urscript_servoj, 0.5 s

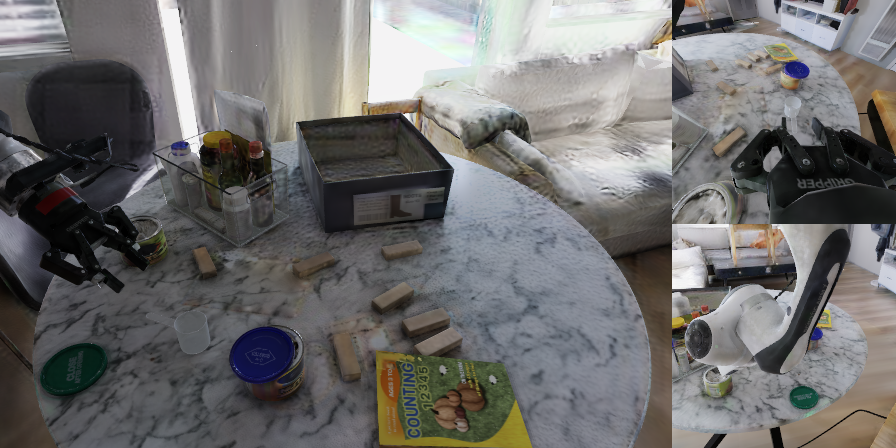R joints 45 19 -20 -135 -58 122 -34, 470 27 108, 19 -79 -59, -97 -24 1, 50. Camera 226 -512 566, 67 47 -58, 58 -81 1
servoj([0.7808, 0.3263, -0.3486, -2.3502, -1.0102, 2.1213, -0.5901])
rq_move(111)

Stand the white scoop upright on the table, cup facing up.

servoj([0.7830, 0.3242, -0.3553, -2.3526, -1.0101, 2.1212, -0.5925])
rq_move(110)
